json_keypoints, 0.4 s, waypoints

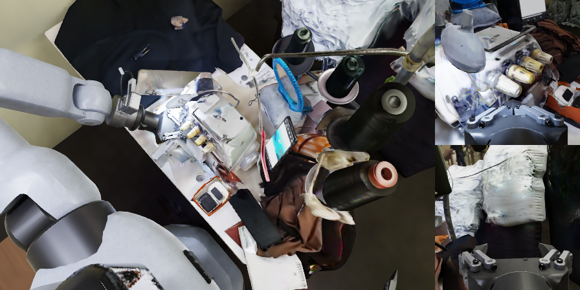R 413 -319 241, 91 29 -29, 30 -96 -3, 90. L 313 266 107, 55 -61 -57, -74 -67 -1, 0. Camera 138 -16 973, 22 25 -94, 75 -67 0
{"right": {"points": [303.8, -353.5, 275.6, 397.0, -266.3, 242.1, 429.4, -371.1, 239.1]}, "left": {"points": [246.4, 338.7, 175.2, 305.4, 259.0, 106.9, 320.3, 272.4, 107.0]}}

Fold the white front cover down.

{"left": {"points": [218.9, 337.0, 170.9, 277.2, 257.3, 102.0, 292.0, 270.7, 101.9]}}
